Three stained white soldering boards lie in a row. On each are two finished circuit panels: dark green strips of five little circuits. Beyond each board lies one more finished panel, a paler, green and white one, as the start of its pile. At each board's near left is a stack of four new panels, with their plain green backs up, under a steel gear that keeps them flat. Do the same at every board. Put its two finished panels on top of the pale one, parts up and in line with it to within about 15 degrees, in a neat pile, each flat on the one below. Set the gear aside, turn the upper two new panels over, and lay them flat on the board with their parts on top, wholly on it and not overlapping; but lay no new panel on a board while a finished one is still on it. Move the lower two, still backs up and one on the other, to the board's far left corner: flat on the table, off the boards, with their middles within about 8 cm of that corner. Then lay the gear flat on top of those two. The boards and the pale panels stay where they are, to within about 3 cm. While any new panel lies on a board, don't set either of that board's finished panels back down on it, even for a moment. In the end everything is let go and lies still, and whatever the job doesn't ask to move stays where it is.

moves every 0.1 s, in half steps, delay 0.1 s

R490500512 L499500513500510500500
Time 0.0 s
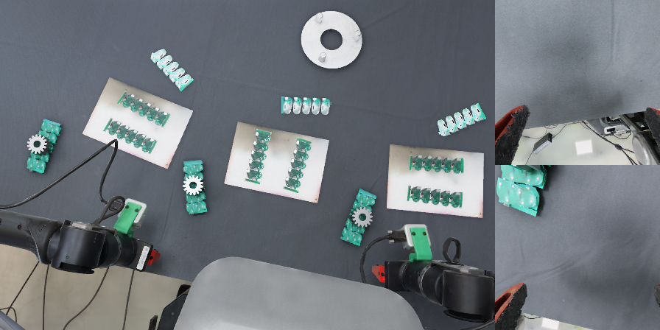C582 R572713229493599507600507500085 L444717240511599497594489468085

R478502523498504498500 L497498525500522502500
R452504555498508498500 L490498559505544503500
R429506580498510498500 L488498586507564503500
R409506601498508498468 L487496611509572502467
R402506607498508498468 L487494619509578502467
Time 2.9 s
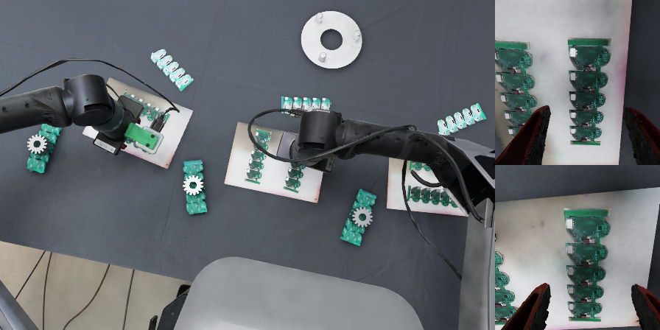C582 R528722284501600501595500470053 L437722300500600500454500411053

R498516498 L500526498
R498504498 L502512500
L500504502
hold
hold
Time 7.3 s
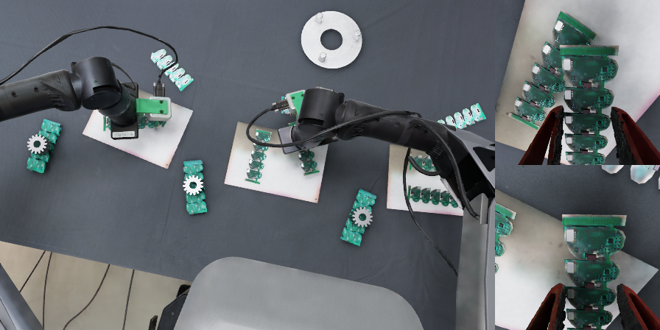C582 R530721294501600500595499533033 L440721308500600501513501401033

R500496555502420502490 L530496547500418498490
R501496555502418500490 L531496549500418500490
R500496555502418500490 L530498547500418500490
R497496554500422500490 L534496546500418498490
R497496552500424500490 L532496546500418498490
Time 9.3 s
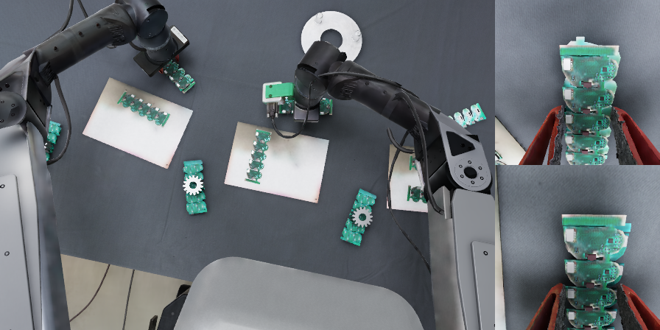C582 R531727316499600501505499600033 L457728339500600500574500568033

hold
hold
R500500502500500500514 L502502502500500500514
R500500500500500500514 L502502500500500500514
R500500500500500500510 L502500500500500500509
hold
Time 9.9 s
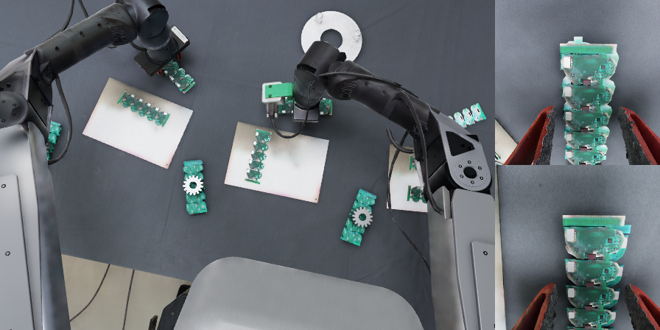C582 R531727316499600501505499600045 L457728340500600500574500568044

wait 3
R500496500 L500496500
R500492500 L500492500
R500470498500504500500 L498474498500506500500
R497448495500510500500 L497456497500512500500
R486456483500532500518 L494458493502536500507
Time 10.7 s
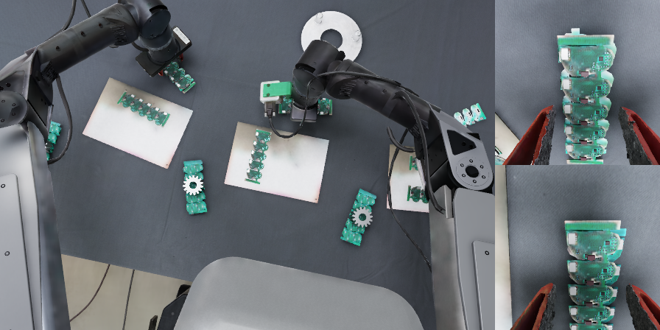C582 R529724316499600502507498600046 L458726339500600500576500565045

R484476471498554500518 L483474489502556500507
R472494455496568501510 L477488478500570500500
R466498448496578501500 L476492472498578500500
R464498444496578501500 L476494472498580502500
R464498444498578500500 L476494472500582502500
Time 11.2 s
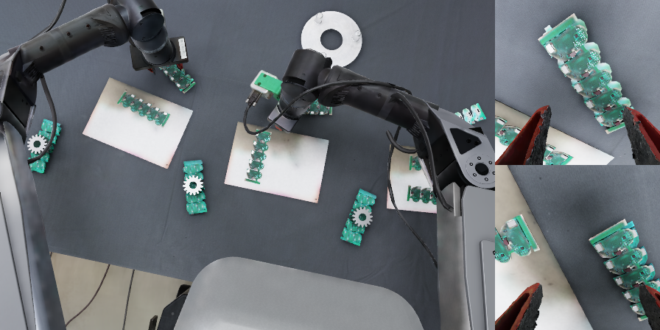C582 R522718307498600502563500577064 L456721335501600500600499509051

R464496446498580500500 L477496470500582500500
R464498444496580501500 L475496469498582500500
R464498446498580500500 L473496471498582502500
R462498447498578500500 L473496471500580502500
R465498452498564500500 L475496470500580500500
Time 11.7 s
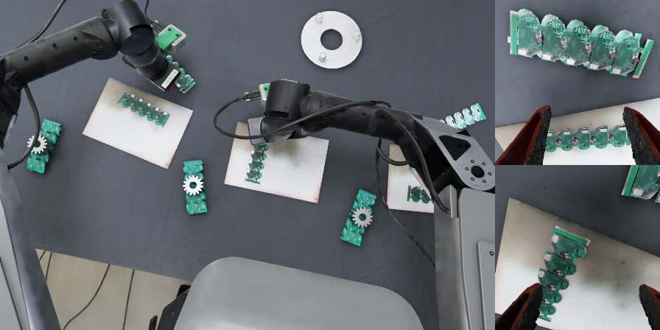C582 R513717294498600502600502508064 L452719328500600501576500434051

R471498459498550500500 L475498469498582500500
R482506475498528500500 L475496470500582502500
R493514487498510500500 L475496470500582502500
R499512494 L475496470498582500500
R499506496 L473496471498580500500
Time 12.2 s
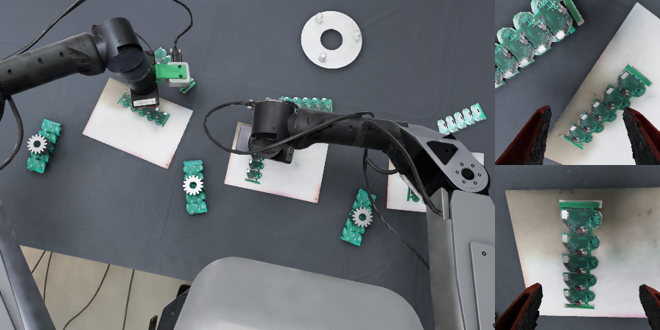C582 R508718288497600501597503476064 L449718321501600501505501400051

L478496472500570500500
L480498474500560502500
L484506483500538502500
L488514490498518500500
L492512493498508500500
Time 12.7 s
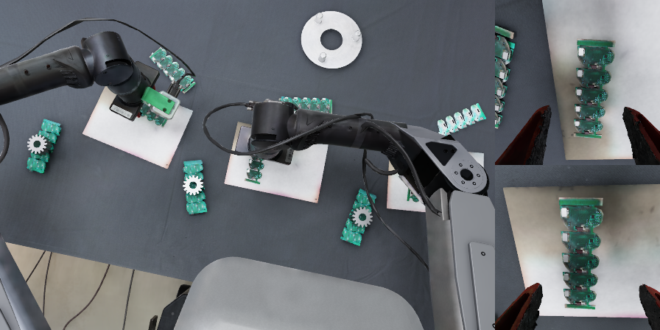C582 R508719288497600501597503476064 L445718316500600501453501411051

L495508497
L496502499
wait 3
R501508504510500498500 L490508502
R502516508520500496500 L484516503
R500534498512500498500 L486534503
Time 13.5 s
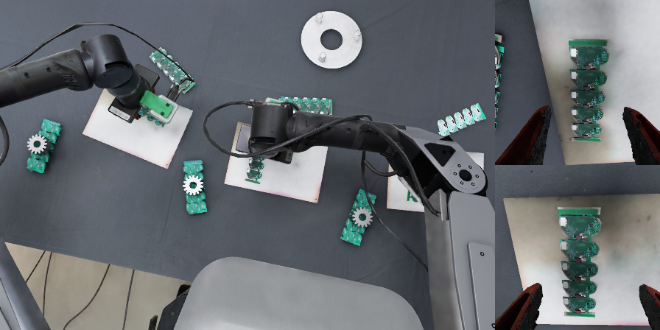C582 R508720289499600506597503475064 L444720315500600500451500413051

R499546494 L494546499
R501540496 L499544496
R500528500 L501534494
R498512500498498502460 L505518497500500500470
R497502503500498502460 L504506499500500500470
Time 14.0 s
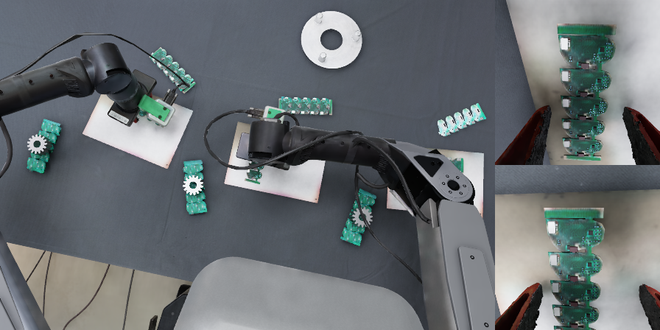C582 R509728288500600509597502475057 L441728316500600500452500412045

R496502501500500502473 L504500501500500500483
R498502500500500502490 L504500499500500500490
R498500500500500502490 L504500499500500500490
R498502500500500502490 L504500501500500500490
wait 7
R498484498 L502484500
R498468500 L502468500
